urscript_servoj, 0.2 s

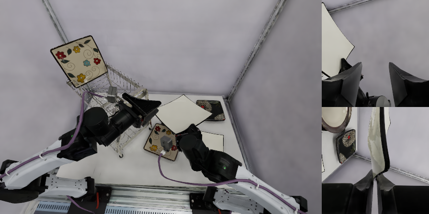R joints 62 54 66 -45 46 -71, 236 -174 340, 91 19 -37, 34 15 93, 5. L joints -67 70 89 -16 -30 -74, 211 -19 499, 81 -59 1, -16 -19 97, 49. Camera -99 -57 874, 64 3 -77, 6 -100 1
servoj([1.0894, 0.9354, 1.1553, -0.7815, 0.7975, -1.2333]) # right
rq_move(240) # right
servoj([-1.1619, 1.2298, 1.5560, -0.2813, -0.5204, -1.2993]) # left
rq_move(115) # left

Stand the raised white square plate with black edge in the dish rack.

servoj([1.1547, 0.9067, 1.2898, -0.4615, 0.8559, -1.5578]) # right
rq_move(255) # right
servoj([-1.1792, 1.2231, 1.5549, -0.2960, -0.5402, -1.3224]) # left
rq_move(114) # left
